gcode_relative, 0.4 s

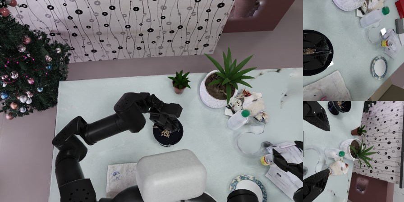R 263 -454 370, 76 29 -59, 34 -94 -2, 92. L 357 -63 214, -20 -56 -81, -94 34 -1, 5. Camera 57 34 1291, 37 2 -93, 4 -100 0

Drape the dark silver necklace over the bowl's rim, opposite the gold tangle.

T2 G91 G1 X-11.9 Y-39.6 Z-29.0 A3.1 B-1.3 C0.0 S1.4
